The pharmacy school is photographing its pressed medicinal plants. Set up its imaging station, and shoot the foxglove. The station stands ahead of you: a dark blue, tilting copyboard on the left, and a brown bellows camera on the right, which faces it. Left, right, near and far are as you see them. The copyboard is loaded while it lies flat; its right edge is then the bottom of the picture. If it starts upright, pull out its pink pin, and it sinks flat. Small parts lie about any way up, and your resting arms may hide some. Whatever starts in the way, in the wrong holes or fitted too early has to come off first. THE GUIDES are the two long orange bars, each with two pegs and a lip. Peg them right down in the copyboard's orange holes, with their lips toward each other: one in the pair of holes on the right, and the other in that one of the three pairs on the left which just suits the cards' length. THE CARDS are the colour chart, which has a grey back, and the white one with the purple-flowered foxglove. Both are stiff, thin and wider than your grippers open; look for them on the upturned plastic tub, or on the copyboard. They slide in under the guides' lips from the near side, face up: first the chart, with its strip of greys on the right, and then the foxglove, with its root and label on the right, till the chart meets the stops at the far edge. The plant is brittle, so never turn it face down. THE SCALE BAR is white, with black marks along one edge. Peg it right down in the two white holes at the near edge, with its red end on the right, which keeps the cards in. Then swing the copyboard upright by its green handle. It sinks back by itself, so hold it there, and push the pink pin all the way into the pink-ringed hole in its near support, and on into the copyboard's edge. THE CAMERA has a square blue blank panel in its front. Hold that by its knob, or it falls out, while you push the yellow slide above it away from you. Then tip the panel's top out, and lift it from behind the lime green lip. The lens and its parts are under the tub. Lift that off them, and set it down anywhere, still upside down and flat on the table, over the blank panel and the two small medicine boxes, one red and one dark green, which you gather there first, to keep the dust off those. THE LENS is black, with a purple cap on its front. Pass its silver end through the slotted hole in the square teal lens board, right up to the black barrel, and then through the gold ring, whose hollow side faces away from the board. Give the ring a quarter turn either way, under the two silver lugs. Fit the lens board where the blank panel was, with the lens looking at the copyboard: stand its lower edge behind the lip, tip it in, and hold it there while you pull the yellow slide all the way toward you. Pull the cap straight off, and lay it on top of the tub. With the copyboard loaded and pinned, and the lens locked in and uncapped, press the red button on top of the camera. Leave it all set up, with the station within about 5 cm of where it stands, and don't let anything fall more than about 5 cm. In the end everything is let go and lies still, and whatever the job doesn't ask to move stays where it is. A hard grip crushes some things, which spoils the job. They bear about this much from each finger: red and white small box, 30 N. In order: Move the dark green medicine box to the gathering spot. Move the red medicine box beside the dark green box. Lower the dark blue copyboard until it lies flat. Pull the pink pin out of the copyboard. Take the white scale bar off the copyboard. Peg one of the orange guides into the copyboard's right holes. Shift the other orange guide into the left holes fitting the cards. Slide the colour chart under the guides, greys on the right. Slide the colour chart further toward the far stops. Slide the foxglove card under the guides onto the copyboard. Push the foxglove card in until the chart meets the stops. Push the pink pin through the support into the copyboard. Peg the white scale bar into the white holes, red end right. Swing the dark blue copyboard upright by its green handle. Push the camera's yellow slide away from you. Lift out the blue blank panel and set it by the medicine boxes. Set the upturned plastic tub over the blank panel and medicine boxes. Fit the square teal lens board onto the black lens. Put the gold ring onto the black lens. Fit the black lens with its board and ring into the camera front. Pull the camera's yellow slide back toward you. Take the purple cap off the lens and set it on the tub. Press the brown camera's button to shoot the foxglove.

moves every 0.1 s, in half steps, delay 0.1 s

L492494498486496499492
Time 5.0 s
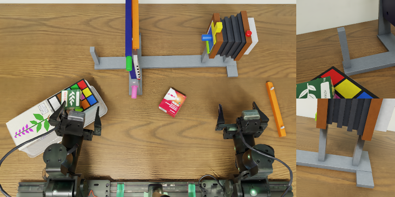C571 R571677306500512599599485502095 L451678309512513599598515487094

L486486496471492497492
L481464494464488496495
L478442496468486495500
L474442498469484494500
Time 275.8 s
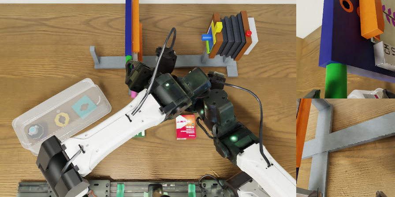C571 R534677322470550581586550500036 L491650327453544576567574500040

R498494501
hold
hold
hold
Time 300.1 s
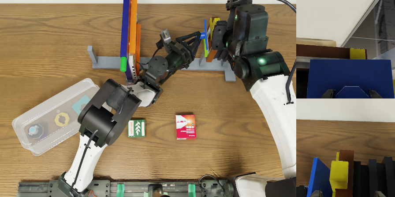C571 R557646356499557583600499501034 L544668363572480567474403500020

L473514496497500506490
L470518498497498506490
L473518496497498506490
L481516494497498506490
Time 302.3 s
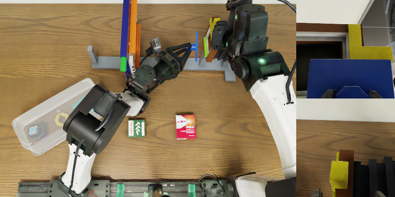C571 R557646356499557583600499501034 L536668351577485562485401495020

L511494401527520522490
L510496400527520522490
L509494402527520522490
L509492402527520522490
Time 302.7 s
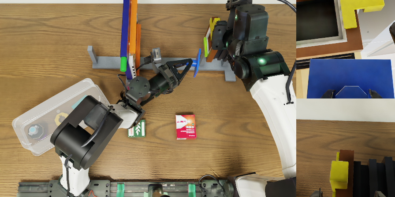C571 R557646356499557583600499501034 L536667337584487553495401484020

L507494403527520522490
L507502408526520523490
L505506407527520524490
L504508405528520528490
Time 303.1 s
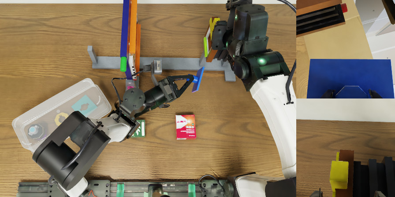C571 R557646356499557583600499501034 L535664322589491544503404473020

L505506420526518523490
L503504421530520522490
L500514419532522526490
L498518415537526530490
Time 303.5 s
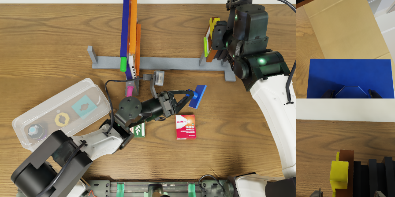C571 R557646356499557583600499501034 L533664310594498535513409461020

L495514419539528531490
L495518430541528530490
L491520437543530529490
L492526447541530530490
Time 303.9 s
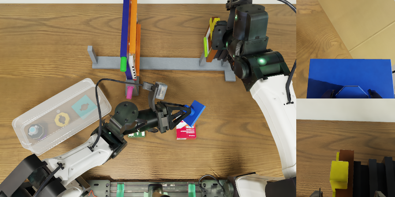C571 R557646356499557583600499501034 L531666299597510524522419446020

L489530454541530530490
L489526467544530527490
L490520476545532526490
L489516492546530523490
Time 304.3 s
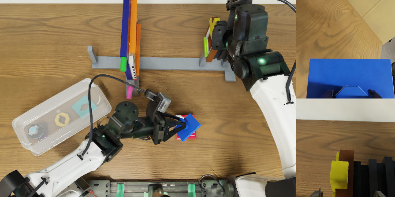C571 R557646356499557583600499501034 L527673290596526512527432432020

L492508502550532521490
L492508511550532521490
L491512516550532521490
L492518523550534521490
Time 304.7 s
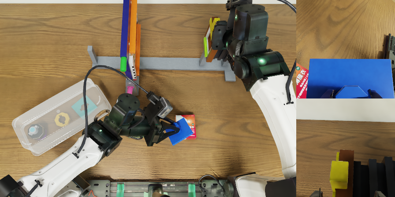C571 R557646356499557582600499501034 L523678289591540505526449418020

L491528525546534523490
L490534528544534524490
L490534528544534524490
L489534531545532526490
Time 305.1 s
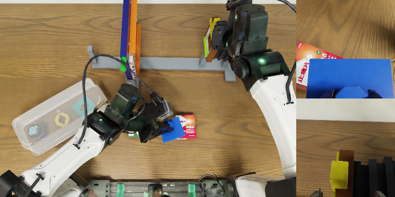C571 R557646356499557582600499501034 L519683291585553499519468407020

L487538534545532526490
L484544538546530527490
L484548538543528529490
L490538532533520523490
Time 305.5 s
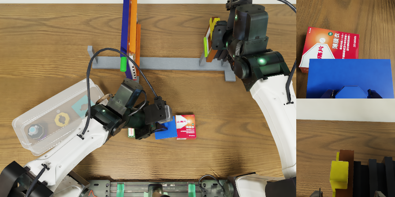C571 R557646356499557582600499501034 L516688293577564498507488401020

L497536529524514515490
L502534524514508509490
L503536519506504506490
L502538512501502506490
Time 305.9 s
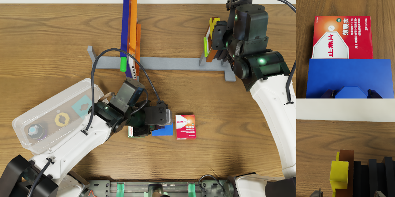C571 R557646356499557582600499501034 L514692295572569500500501400020

L499540507498500505490
L497544504497500506490
L496548502495500507490
L496546502495500507490
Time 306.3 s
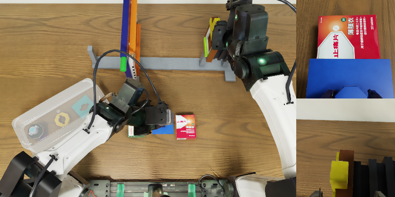C571 R557646356499557582600499501034 L515694297573569502499503400020

L496540502495498507490
L496534502495498507490
L498530501495498507490
L498528501492500506490
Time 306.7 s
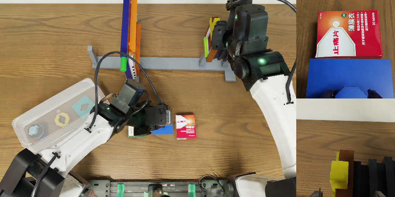C571 R557646356499557582600499501034 L515696297572569502499504400020

L498528501492500506490
L498528501494500506490
L500518500
L501508502
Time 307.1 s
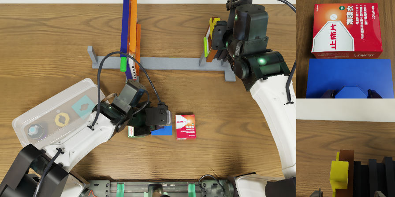C571 R557646356499557582600499501034 L514698297571571500499501400020

L501506502
hold
hold
hold
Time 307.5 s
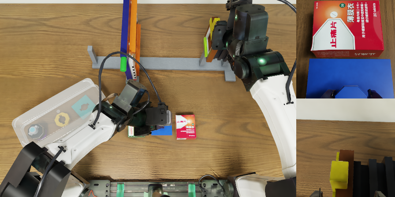C571 R557646356499557582600499501034 L514699297571571500499501400020

hold
L500518500
L500536500
L496552493
L494552489495500503490
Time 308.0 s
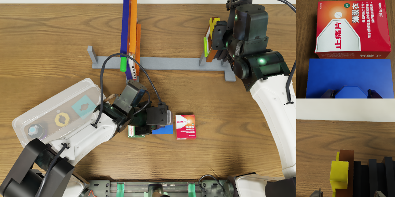C571 R557646356499557582600499501034 L515702298571570502499503400020

L495538491
L497530495
L497526495
L497524495
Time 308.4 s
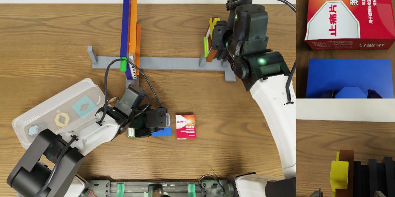C571 R557646356499557582600499501034 L515708297571570501499502400020

L496518493
L497516495
L498518496
L497520495
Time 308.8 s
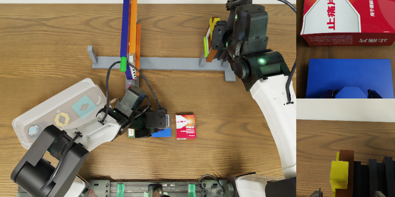C571 R557646356499557582600499501034 L515711297571570501499502400020

L496522493
L497514495
L497508495
L497504495
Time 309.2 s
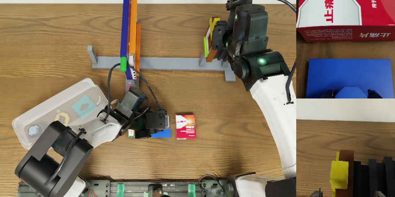C571 R557646356499557582600499501034 L515713297571571501499502400020

L498504496
L498504496
L498502496
L498502496
L498502496
L498502496
L498502496
L498502496
L498502496498500501517
L498502496498500501517
L499500498498500501513
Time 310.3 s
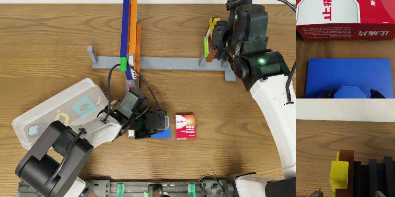C571 R557646356499557582600499501034 L514714297571571500499501400029

hold
L504496503
L504496503
L505496504
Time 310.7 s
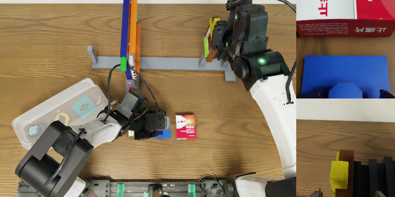C571 R557646356499557582600499501034 L514714296570571500499500400036

L505496504
L505496504
L505496504
L505496504
L505496504
L502498504
hold
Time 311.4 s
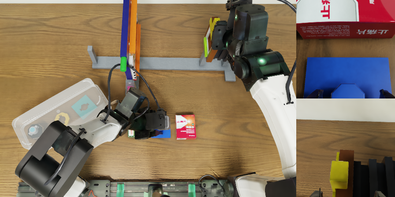C571 R557646356499557582600499501034 L514714297570571500499501400036

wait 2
L507486510504500495500
L515472519510500493500
R478508480501490493466 L497452520510500493500
R457518462502478487466 L476438515511500494500
R450522454501474486489 L470432512512500493500
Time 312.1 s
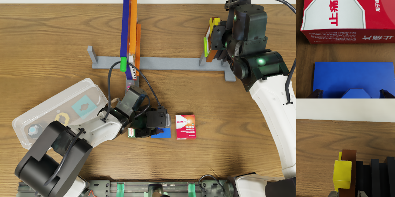C571 R555647355498557582600499504006 L514712298570571501500500400036

R451518447503472485500 L461430512511502492500
R448514446507470483500 L446438506506502494500
R448518444505470484500 L440442502504502495500
R450520445504470482500 L438446508503498494500
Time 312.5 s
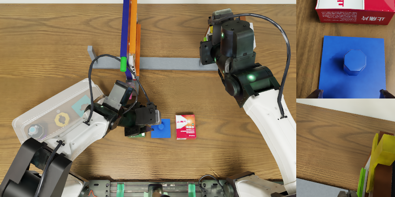C571 R546650348490556582598491518000 L504705298568573501504497400036

R451522447504470482500 L434454512500494496500
R448522446504470482500 L428462514495490496500
R448524446504468482500 L427466512495488496500
R448522446507468483500 L426468510495486496500
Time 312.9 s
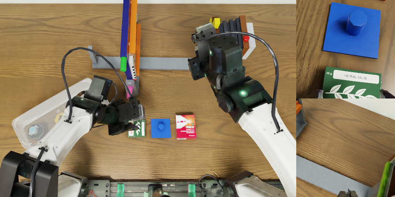C571 R537653340481556581593483534000 L491701298567575499513488402036

R451524447507470483500 L428468509495486496500
R451524447504470482500 L426466514496486497500
R453526450504470482500 L426466519496486497500
R457526453506470481500 L426470523497486499500
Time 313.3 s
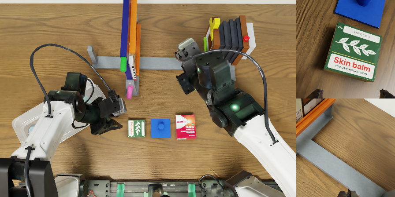C571 R527655332471556578584476549000 L477697299566575500526477406036

R458528455506470481500 L426476526494486501464
R458528455506470481500 L425476529492484502464
R460526458507472483500 L427480530493486504487
R460528460507470483500 L428484536490484507500
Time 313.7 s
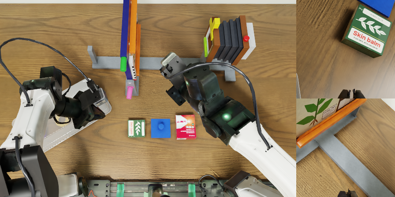C571 R518659326463558573572468562000 L465692303566575501537469413000

R461530462507468483500 L430484542488482507500
R465530464507470483500 L436488541488482507500
R463532465504470482500 L442488549486482508500
R462534466504468482500 L446488556481480508500
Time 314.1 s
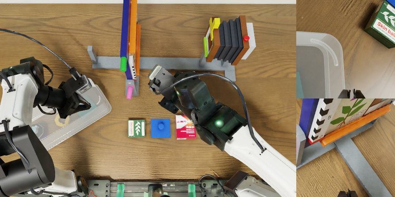C571 R511662321457558569559460570000 L454688310564577502547463420000

R461538469504468482500 L449488561481478508500
R462546471503468480500 L458490566481476508500
R463550472502468478500 L467490570480476506500
R464550474500468479500 L473490573480476506500
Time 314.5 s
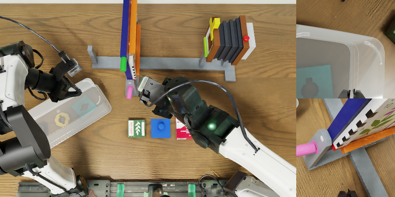C571 R505665317451560564544454577000 L447686322562579502556458428000

R466548475501466481500 L476494574478476505500
R465544478504466482500 L477496576478476505500
R464542479504466482500 L478498578478476505500
R458548477504460478500 L488526554482482505500
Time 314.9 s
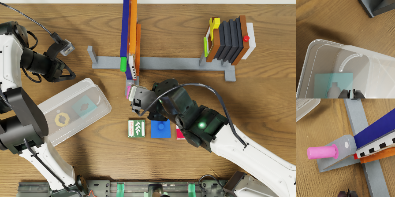C571 R499670314447563557527450582000 L441683335560580502565453440000

R454550477504456478500 L495554530488490504500
R448544478507452478500 L502548508492496502500
R441532479510450481500 L505532497492498502500
R440526482511450483500 L509520491492500502500
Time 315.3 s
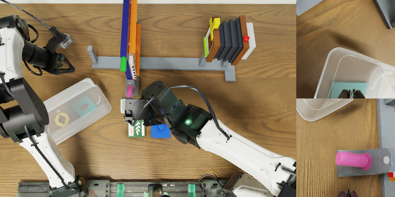C571 R493680311446571545503448585000 L439688342559581502569452446000

R444522484509454484500 L507518492494500501500
R452518487509460486500 L507516492
R462516493505472493500 L507516492
R471518497503482496500 L506512494
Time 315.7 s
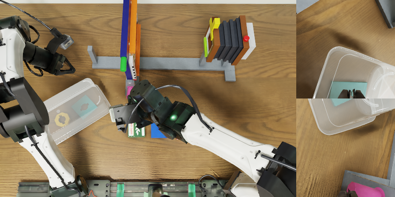C571 R485684309444575536481446582000 L440689341559581501569451447000

R478516501502488499500 L504508495
R479510502503492501500 L501504497
R480506504502494504500
R480506504
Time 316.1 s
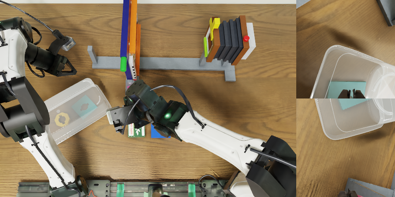C571 R482688309444576534476446581000 L440690340559581500569450448000

R480508504
R481506503
R482502500
R487496500
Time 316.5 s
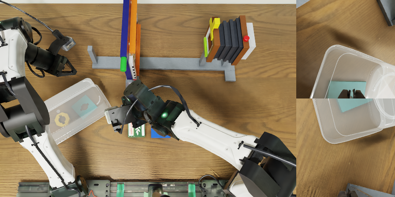C571 R481690310444576533475446580000 L440690340558581500569450448000

R488494499
R490494498
R490496498
R490496498
R493496499
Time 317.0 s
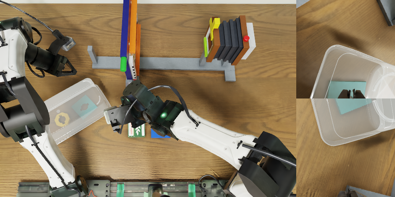C571 R480690310443575533475446580000 L440690340558581500569450448000

R496498500
hold
hold
hold
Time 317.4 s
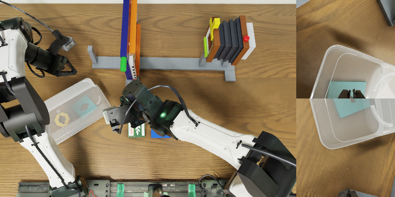C571 R479689310442575533475446580000 L440690340558581500569450448000

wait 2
L502522499
L502544499
L506556490
L510560488497502499500
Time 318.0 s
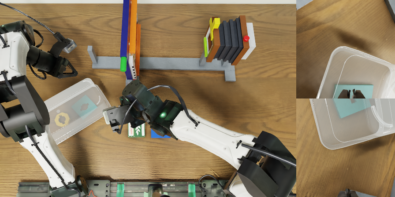C571 R479689310442575533475445580000 L440695341558581501569451447000

L515544481497506499500
L520526478497510499500
L525512475499512498500
L526502477503516501500
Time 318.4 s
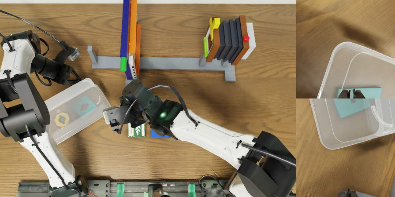C571 R479689310442575533475445580000 L442703337559581498568449448000

L526494477505516502500
L526486477508518502500
L524480478510518502500
L523476479511518503500
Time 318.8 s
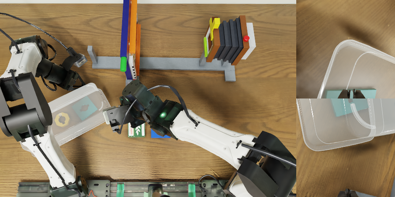C571 R479689310442575533475445580000 L446706332559580492564447445000

L523476479511520503500
L522478477511520503500
L521480480511522503500
L517480482510520502500
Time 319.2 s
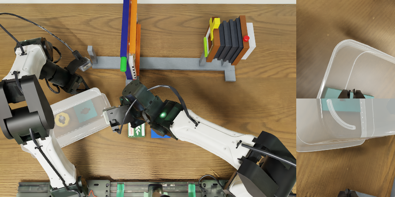C571 R479689310442575533475445580000 L450705329559580488560447440000

L515480485510518502500
L510480488510514502500
L510478488508514502500
L511478487508514502500
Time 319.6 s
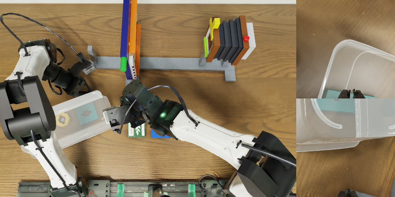C571 R479689310442575533475445580000 L451706326558580485556448436000

L514480484507514501500
L514480484507514501500
L510480488507512501500
L505478493507510501500
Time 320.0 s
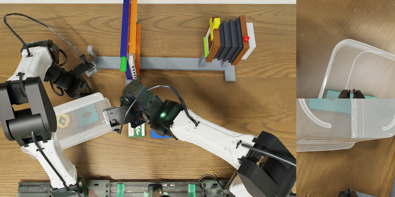C571 R479689310442575533475445580000 L453706325557581483554448433000

L504478495507506501500
L503478496505506502500
L503478496505506502500
L504478498507506501500
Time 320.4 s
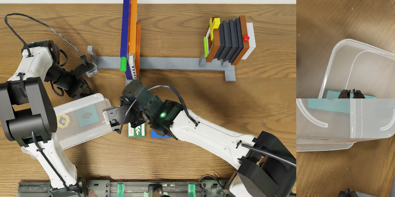C571 R479689310442575533475445580000 L453705324557580483553448432000

L503482501507504501500
L503488501
L502496499
hold
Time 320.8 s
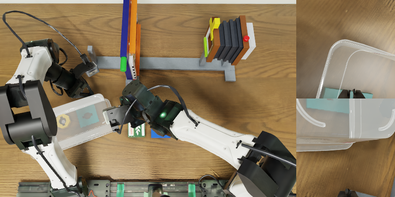C571 R479689310442575533475445580000 L454703324556581484552451430000

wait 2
L499502507
L497502515503500501500
R489516501501498497500 L486476528
R479534502 L475452538505498502500
R480536501 L474458541507498501500
R482538500 L467460527503494501500
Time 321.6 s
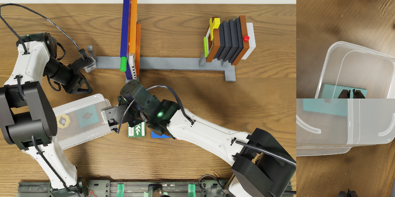C571 R477692311442574533475445580000 L453696326555582485551452428000

R480530509 L455452513494486501500
R481526508 L454458511494486501500
R490518503 L473476530494474501500
R497506499 L495492541488464499500
